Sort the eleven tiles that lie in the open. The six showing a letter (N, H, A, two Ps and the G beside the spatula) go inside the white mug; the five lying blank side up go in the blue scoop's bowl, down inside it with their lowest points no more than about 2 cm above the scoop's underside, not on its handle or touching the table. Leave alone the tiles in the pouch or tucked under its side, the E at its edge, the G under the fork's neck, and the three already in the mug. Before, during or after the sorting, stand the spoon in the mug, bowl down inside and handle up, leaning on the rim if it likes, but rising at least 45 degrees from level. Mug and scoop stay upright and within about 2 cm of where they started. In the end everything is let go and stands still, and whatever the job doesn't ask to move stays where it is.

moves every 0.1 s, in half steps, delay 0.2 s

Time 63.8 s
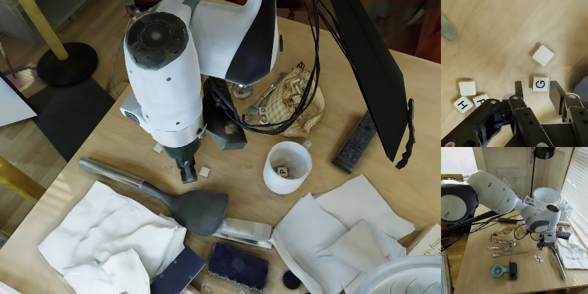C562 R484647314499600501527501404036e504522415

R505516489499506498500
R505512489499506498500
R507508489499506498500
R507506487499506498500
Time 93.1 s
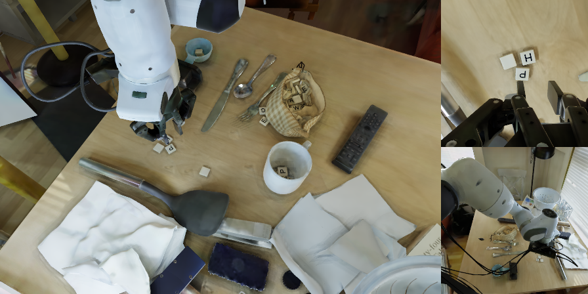C562 R475641329502600498576500565032e491506425

R494522490505494505500
R492518492503494505500
R493518494503496505500
R493520496503496505500
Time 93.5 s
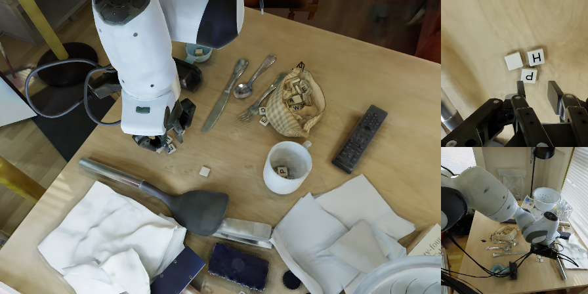C562 R475645327502600499574499567032e490510422

R493516496503496505500
R495518495503496505500
R495518495503496505500
R495516495502496507500
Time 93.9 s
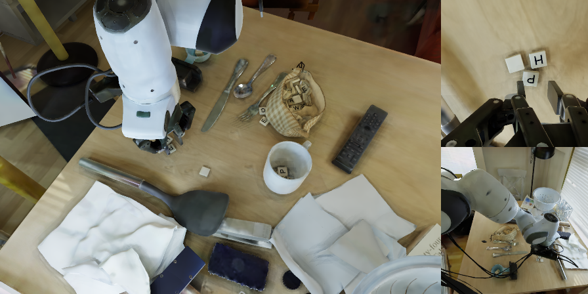C562 R475648327502600500574499567032e490512421

R493512494500496506500
R493506494500498506500
R493504494500498506500
R493502494500498506500
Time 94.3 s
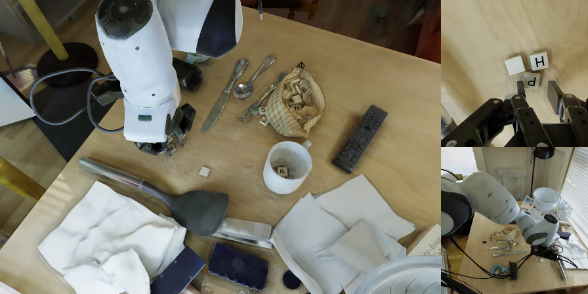C562 R475649327502600500574498567032e490513420

R495502495500498506500
R495504495
R499504498
hold
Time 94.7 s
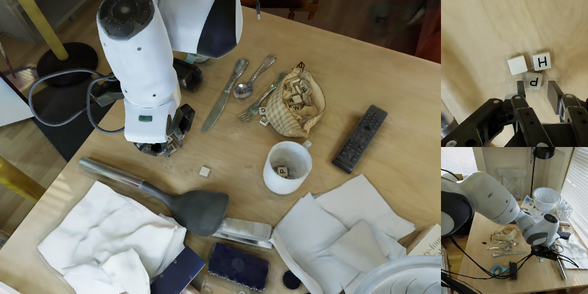C562 R474649327501600500573500569032e490513420

hold
hold
hold
hold
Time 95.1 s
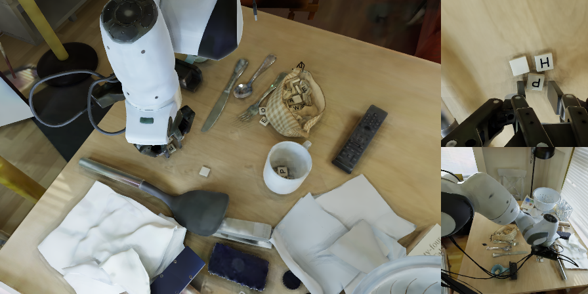C562 R474650327500600500573500568032e490514420

hold
R500504500
R500508500
R498508500
R498506500
R499504498
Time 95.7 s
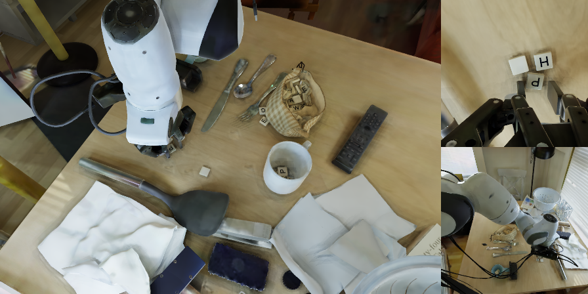C562 R474650327500600500573500568032e490514419

hold
hold
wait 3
R498500500500500500469
R498500500500500500469
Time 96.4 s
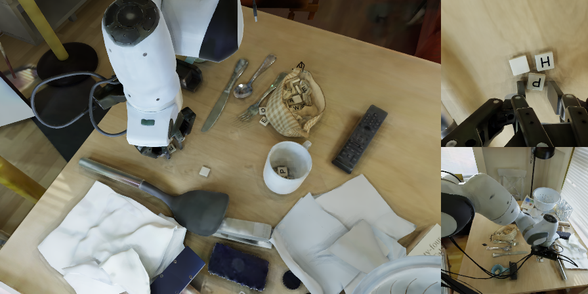C562 R474651326500600500573500568032e490514419

R500500502500500500472
R500500502500500500482
R500500502500500500482
R500500502500500500482
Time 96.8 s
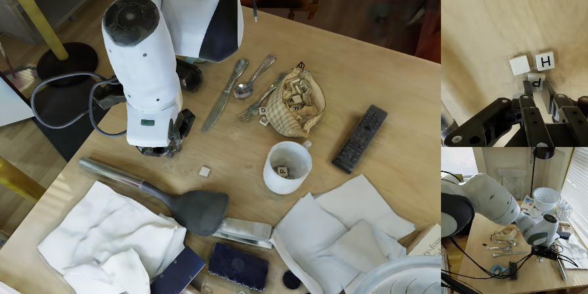C562 R474651326499600500573500568018e490514419

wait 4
R500476502
R500454502
R502412500500506500490
R505376503502514499490
R539360502504522499490
R570358499504528499490
R596392496505526497490
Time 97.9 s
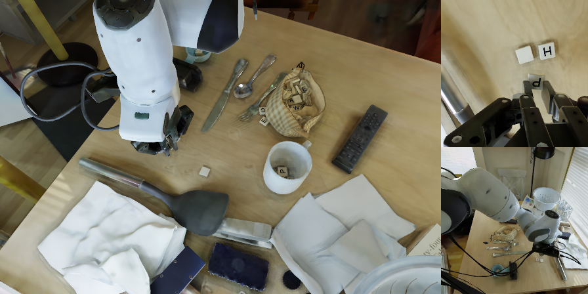C562 R474642324499600498576502565018e491511421

R604426496505524497490
R600456495507524498490
R570476499507518498490
R566478494507518498490
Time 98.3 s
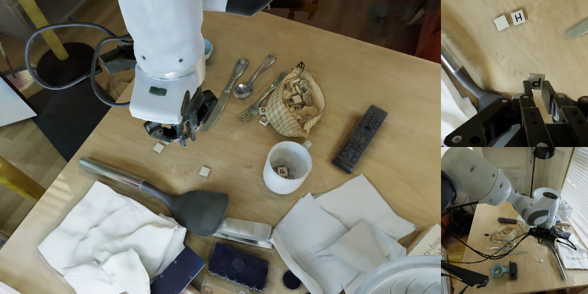C562 R487626320499600498583502556018e496503426

R569478489505520497490
R579474481505522497490
R568480484505516497490
R573482482505516497490
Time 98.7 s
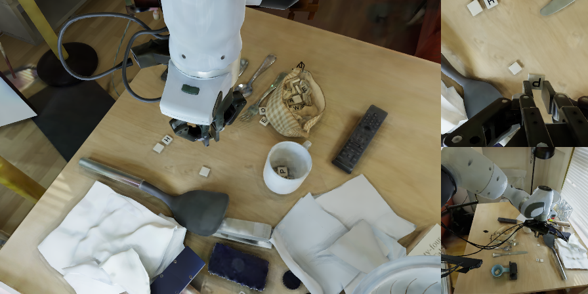C562 R498624318499600498588502548018e501503425

R575482480505518497490
R583480476505520497490
R569484481505516497490
R571484479505518497490
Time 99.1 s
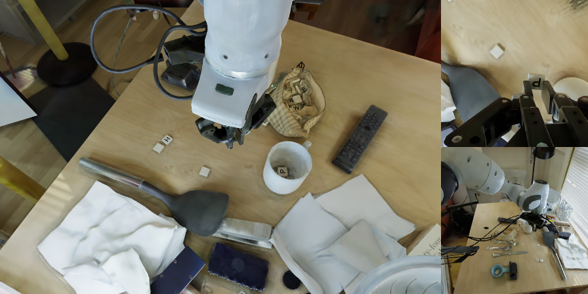C562 R509621315499600498591502541018e505504425

R576486478507520498490
R585484476507522498490
R569488481505516497490
R567512482505518497490
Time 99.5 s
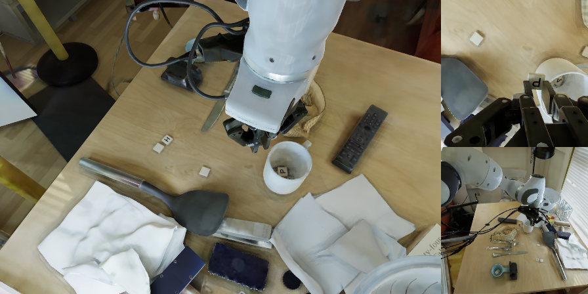C562 R520618312498600498594502533018e509507423

R562538485505520495490
R553548487507518496490
R539558493507514496490
R524558496505512497490
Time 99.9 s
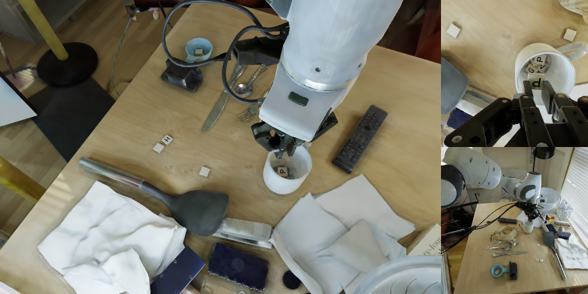C562 R530620309498600498597502525018e513511421

R511552499505510497490
R507534498503508497490
R505526495501504496490
R507522496
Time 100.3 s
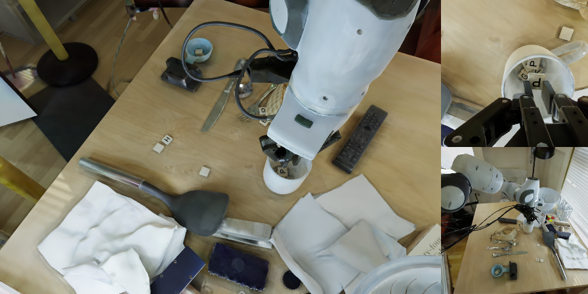C562 R533629309498600500598502520018e515517419

R507520496
R509520498
R509514498
R509514498
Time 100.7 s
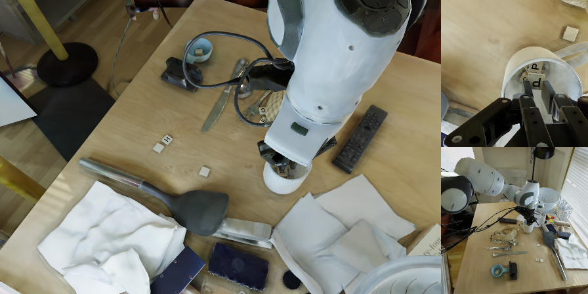C562 R533633309498600500598502520018e516519418

R509514498
R509516498
R509514498
R509510498
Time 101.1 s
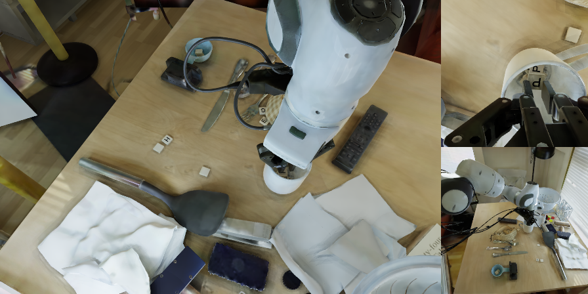C562 R533635309497600500598502520018e516520417

R509504498
R509500498
R509498498
R507500498
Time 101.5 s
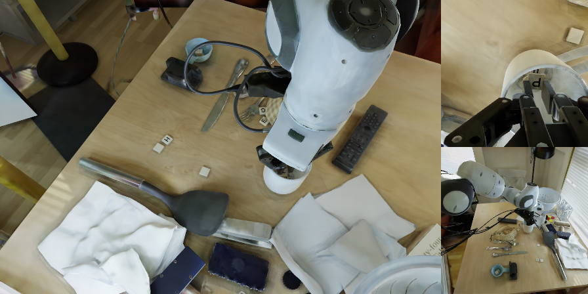C562 R533637309498600500598502519018e516521417

hold
hold
hold
hold
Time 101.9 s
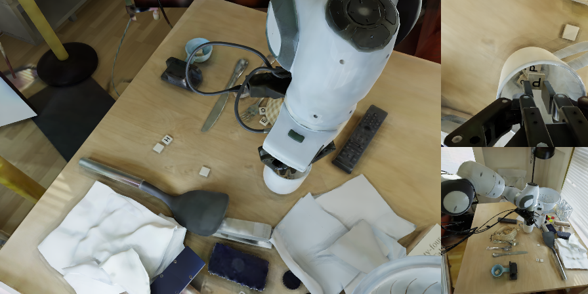C562 R534636309499600500598501518018e516521417

hold
R497498503
R497498503
R499498504
R499498504
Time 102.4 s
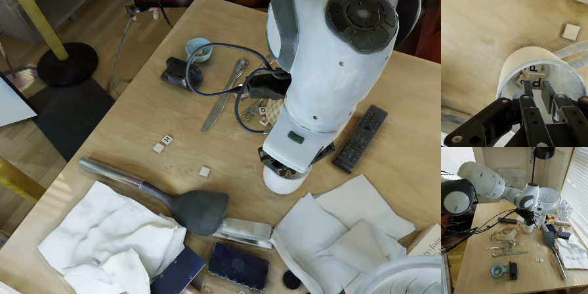C562 R534637309499600500598501518018e516521416

hold
hold
hold
hold
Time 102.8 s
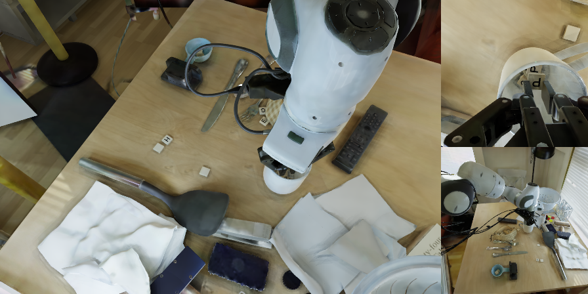C562 R534637309499600500598501519018e516521416

R500498500500500500514
R500498500500500500508
R500498500500500500508
hold
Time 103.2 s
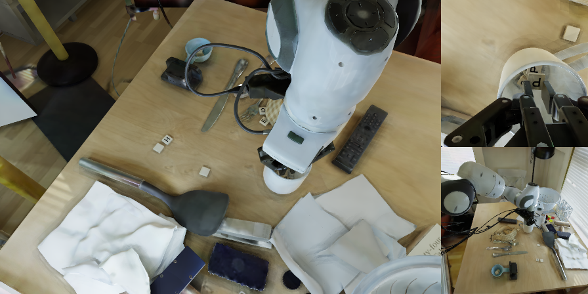C562 R534637309499600500598501519021e516521416

hold
hold
hold
hold
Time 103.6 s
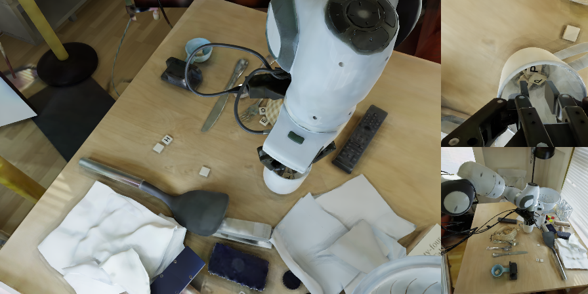C562 R534637309499600500598501519025e516521417

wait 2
R500476502500506500500
R500454502500510500500
R498418501500518500500
R497388503500526500500
R463388509500532500500
R430400517500536500500
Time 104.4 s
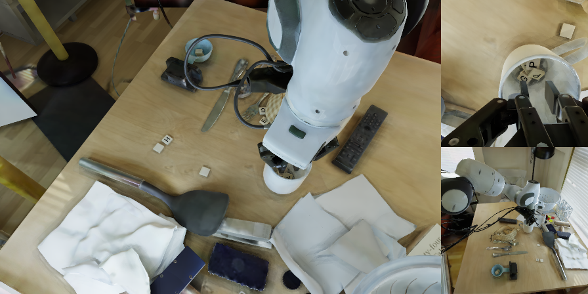C562 R533631308500600500599500516025e516519418

R405446523500536500511
R396488529502534500511
R397516531502530500508
R431522526502522500500
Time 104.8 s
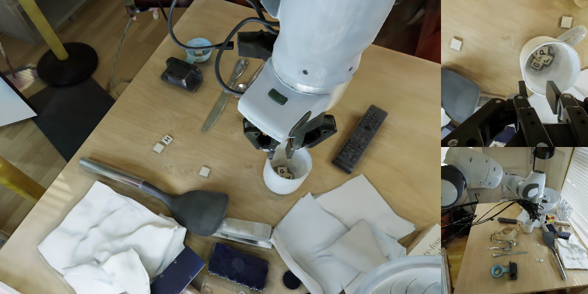C562 R524616308500600500600500502032e513511421

R437524521498522500500
R436520517496524499500
R423520517496526499500
R438514515496522499500
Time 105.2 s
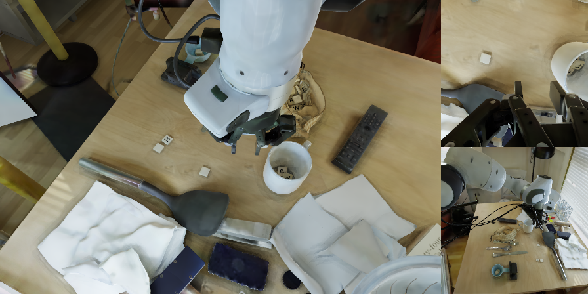C562 R511619311499600502600501492036e509510421

R441526514494522500500
R443540512494524500500
R441554514496526501500
R451574512496528501500
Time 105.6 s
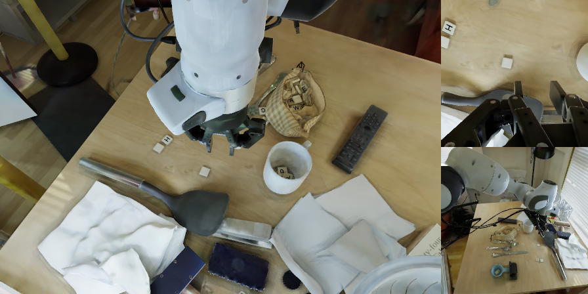C562 R501622312500600502599501483036e506510421

R466590506496528501500
R482584499496524501500
R495584497496522501500
R500576492494520500500
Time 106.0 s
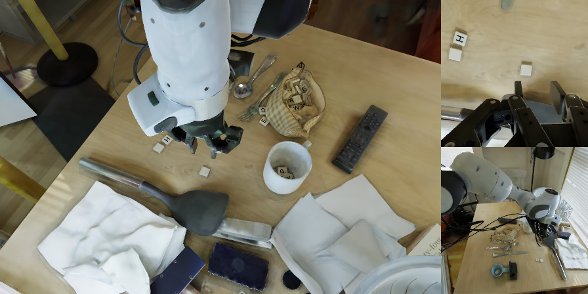C562 R493630315500600503596501473036e504511420

R499556489494516500500
R499550489493514502500
R499544487495512503500
R501538488496510501500
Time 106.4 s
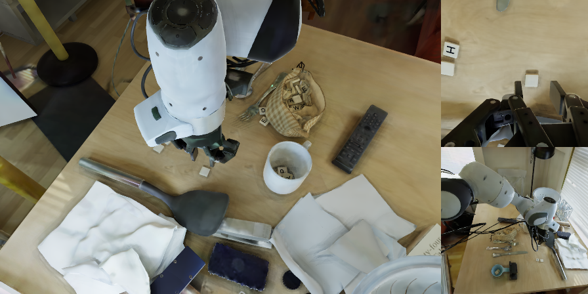C562 R493640316500600503594501467036e504516418

R502538486496508501500
R502534484494506500500
R500532484494506500500
R502532484494506500500
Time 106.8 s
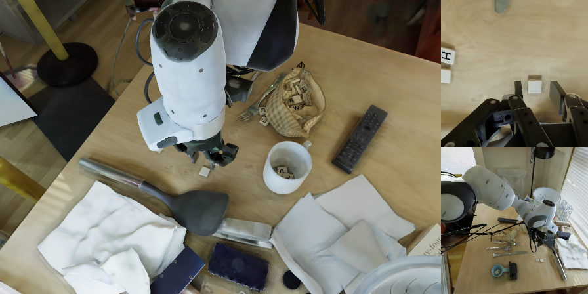C562 R493644316500600503594501465036e504518416

R502532484494506500500
R502526484494506500500
R502524484494506500500
R502524484496506501500
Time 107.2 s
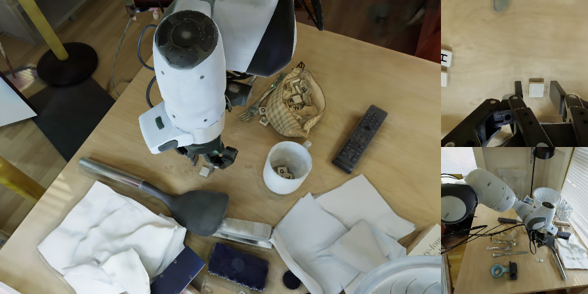C562 R493647316500600503594501465036e504520416

R504520485496506501500
R504518485496506501500
R503514486496506501500
R503512486494506500500
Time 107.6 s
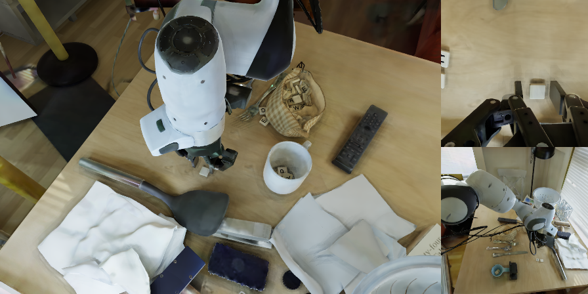C562 R493649316500600503594501465036e504521415

R503512486494506500500
R503512488496504499500
R504510493
R501506494
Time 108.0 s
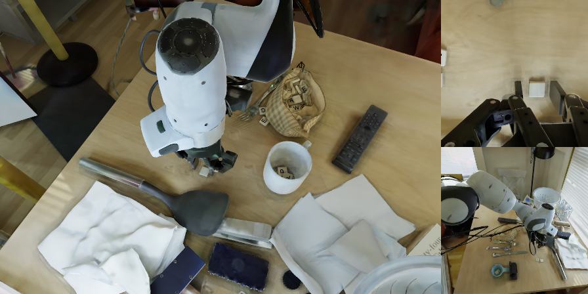C562 R493650315499600501593501463036e504522415

R501500496
R498498500
R498498501
hold
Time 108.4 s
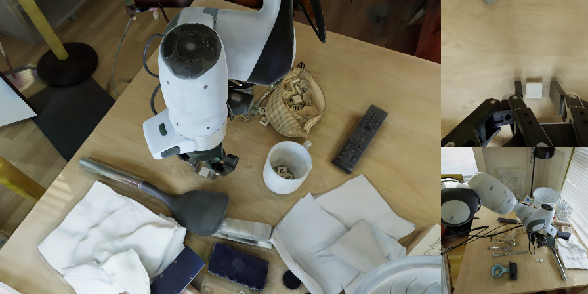C562 R493651314500600500593500462036e504523414

hold
hold
hold
hold
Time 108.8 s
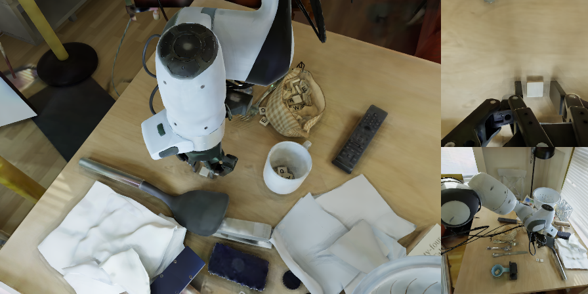C562 R493651314500600500593500462036e503523414

hold
R498498501
R498498501
R498498501
R498498501
R498498501
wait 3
R500498502500500500464
R500498502500500500464
R500498502500500500467
R500498502500500500477
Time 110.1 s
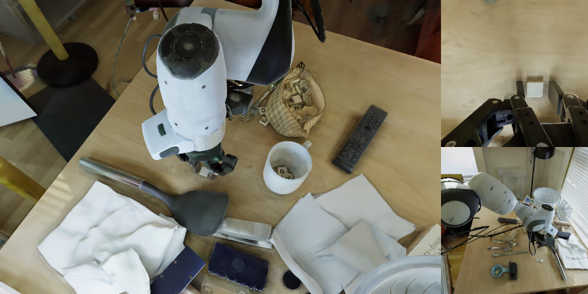C562 R493651314500600500593500462028e503523414

R500498502500500500484
R500498502500500500484
R500498502500500500484
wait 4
R499478504
R499456504
R499420512
R498392522
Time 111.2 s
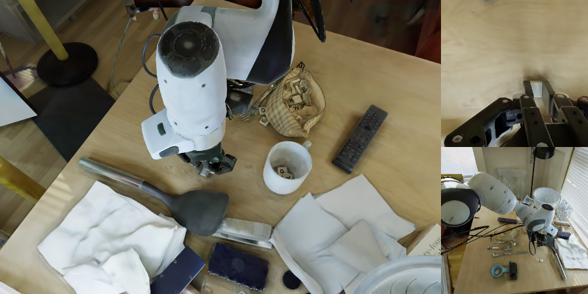C562 R493650314500600500593500462017e503521415

R496400555504502501490
R494418581
R493442601504504501490
R493468614
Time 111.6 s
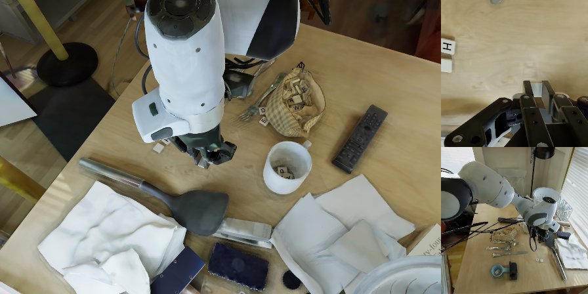C562 R492637315500600499593499462017e503513419

R493482616
R491490615500502502490
R495492585
R493490583499502504490
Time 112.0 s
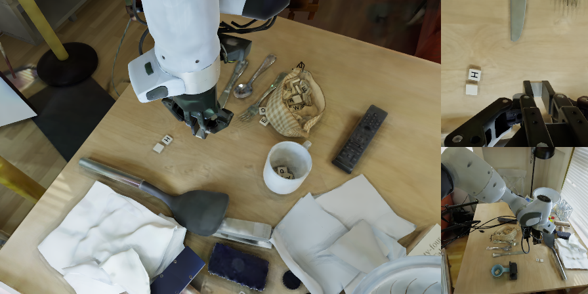C562 R491632329501600501592500461017e503502427

R491488582
R489488590497504503490
R490488570
R490486572
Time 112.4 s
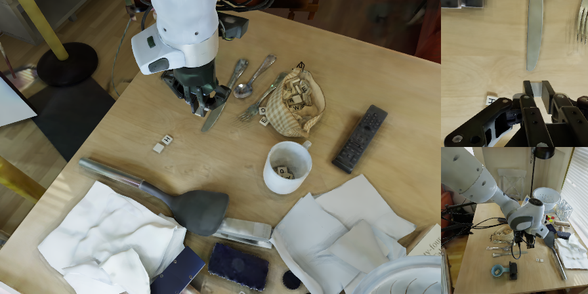C562 R490632342500600502592500460017e502494433

R491484576
R488486586495504503490
R491486566
R491484568
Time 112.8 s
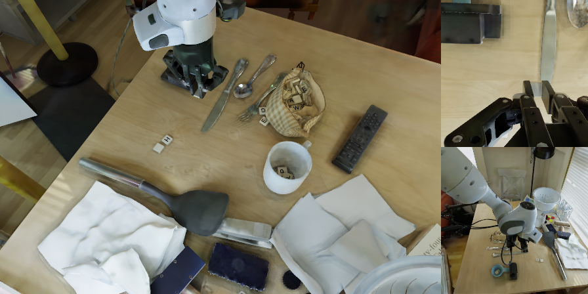C562 R489632354500600502591501459017e502489440

R490484572496504501490
R487484581496504501490
R488484561496504501490
R488482563496504501490
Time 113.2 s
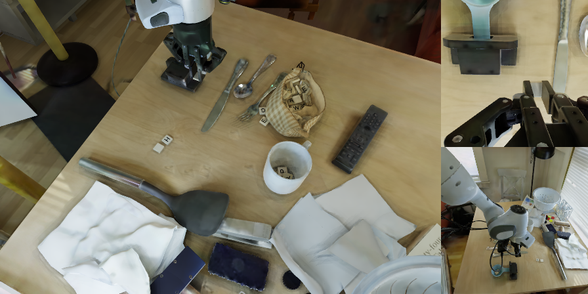C562 R488632366500600502591501459017e501484446

R489482567496504501490
R486482579495504503490
R487484559495504503490
R489488559494506500490
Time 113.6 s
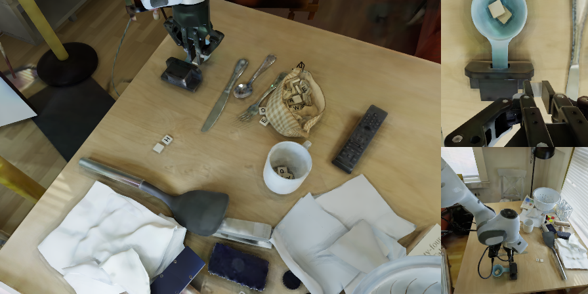C562 R487631378500600503591501458017e500480453

R491494560494508500490
R489498557494508500490
R490510549495508503490
R489516534495506503490
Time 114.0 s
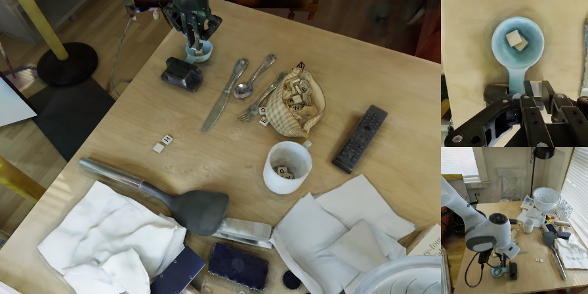C562 R486632389500600503591501458017e499477459

R489520520495506503490
R489512503496506501490
R487516493496506501490
R487518484496506501490
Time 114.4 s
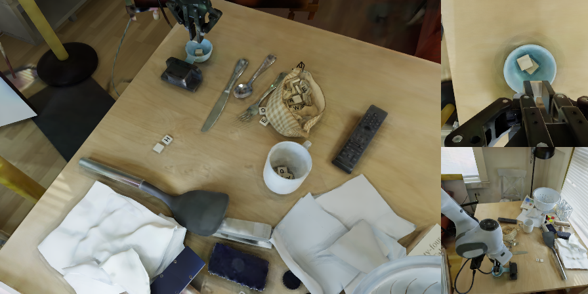C562 R486635398500600503591501458017e498477461

R486522482496506501490
R488524482496506501490
R488520481496506501490
R489518479496506501490
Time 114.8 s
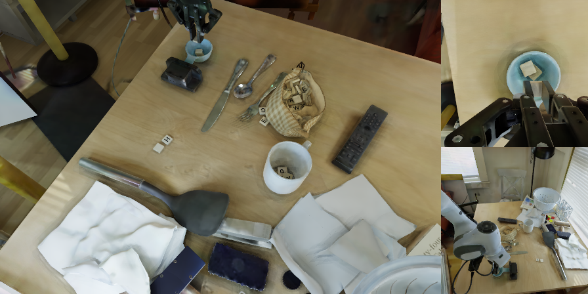C562 R486637399500600502591501458017e498477460

R489520479496506499490
R489520479496506499490
R489518479496504499490
R489514477
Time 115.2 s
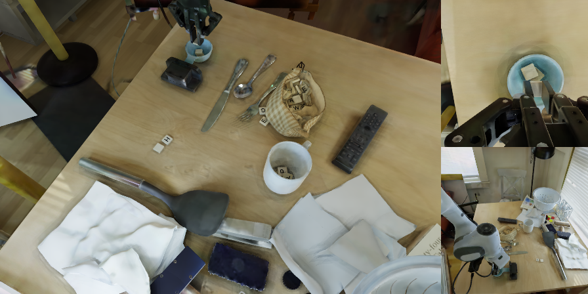C562 R486639400500600502590501457017e498478457

R490508475496504501490
R490506475496506501490
R490504473496506501490
R490504475496506501490
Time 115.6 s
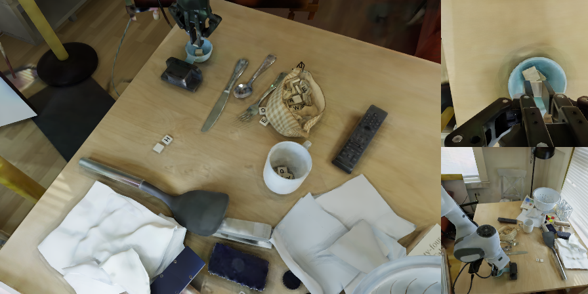C562 R486641400500600502591501458017e498479456

R491504477
R492504482
R495502486
R498502493
